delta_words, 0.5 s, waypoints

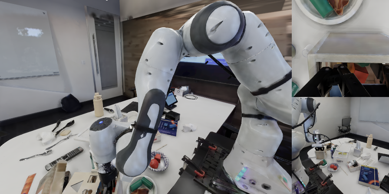R -129 555 333, 3 100 3, -1 3 -100, 45. Camera 654, 1 34 94, 100 -3 0

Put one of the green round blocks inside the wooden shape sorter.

R right 12 up 70 away 2 tipaway 1 cw 1 tipright 1 close 1
